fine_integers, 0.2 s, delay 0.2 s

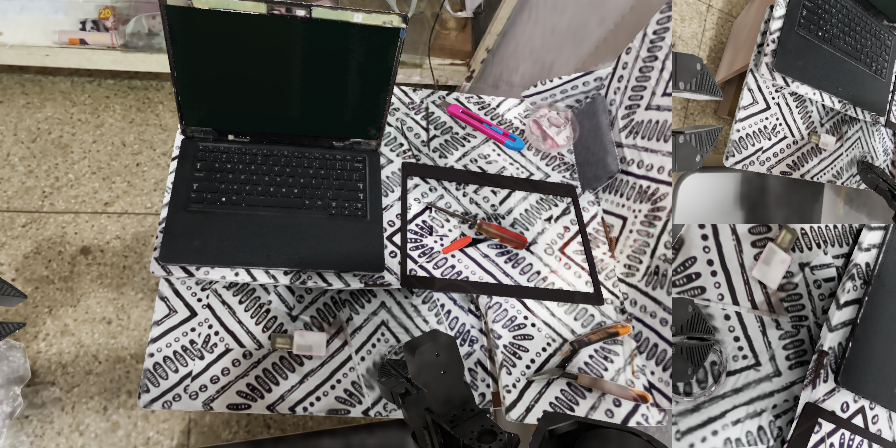R 216 -132 28, 47 15 -87, 31 -95 0, 4. L 301 311 193, 8 -57 -82, -99 -14 0, 25. Camera 156 29 685, 41 -15 -90, -12 -99 11
21551,-13243,2844,-29270,-4651,-7731,409,30116,31117,19278,20168,-17497,6297,2543

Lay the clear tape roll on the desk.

22636,-16193,10733,-29480,-3416,-8273,0,30138,31112,19288,20167,-17498,6297,2576
